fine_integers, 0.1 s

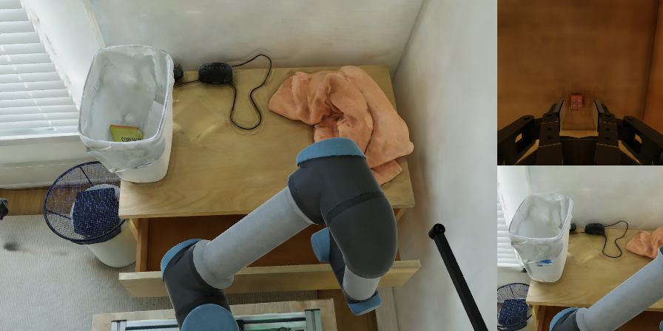R 266 -403 -173, 0 0 -100, -1 -100 0, 35. Camera -198 -68 1357, 45 -2 -89, -5 -100 0
26646,-40274,-17344,31388,-189,-54,3518

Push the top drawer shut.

26148,-41854,-9595,31354,-193,-49,3534
